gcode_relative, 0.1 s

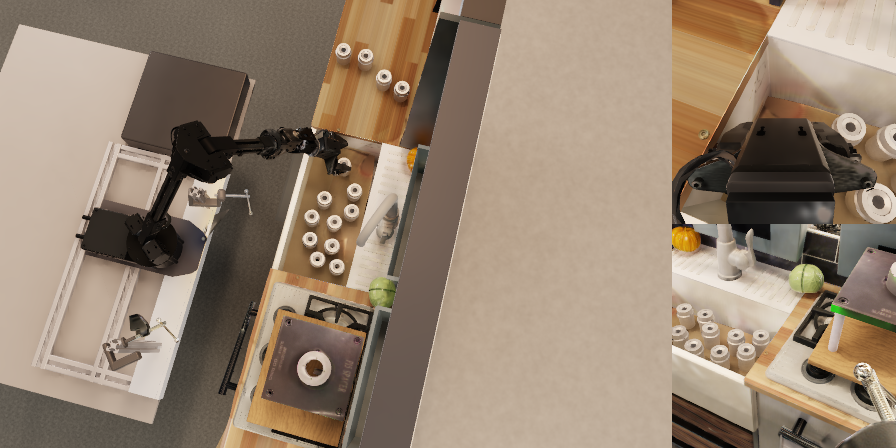R 309 293 -23, 62 20 -76, 34 -94 3, 47. Camera 399 -114 1241, -5 20 -98, 97 24 0

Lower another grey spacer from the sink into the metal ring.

G91 G1 X-0.2 Y0.4 Z0.0 A0.0 B0.0 C0.0 S47.9
